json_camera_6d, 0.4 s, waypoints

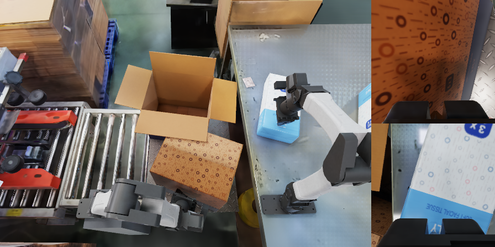R 388 3 908, 1 20 98, 100 -2 0, 0. L -35 293 953, 22 -24 95, -22 93 29, 0. Camera 1212, 0 -48 -88
{"right": {"position": [0.388, 0.003, 0.908], "rotation": [-0.021, -0.980, 0.198, 1.000, -0.022, -0.003], "gripper": 0.000}, "left": {"position": [-0.035, 0.293, 0.953], "rotation": [0.949, 0.274, -0.156, -0.222, 0.932, 0.286], "gripper": 0.000}}

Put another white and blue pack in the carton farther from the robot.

{"right": {"position": [0.311, 0.016, 0.921], "rotation": [-0.206, -0.937, 0.283, 0.973, -0.166, 0.161], "gripper": 0.000}, "left": {"position": [-0.035, 0.293, 0.953], "rotation": [0.949, 0.274, -0.156, -0.222, 0.932, 0.286], "gripper": 0.000}}
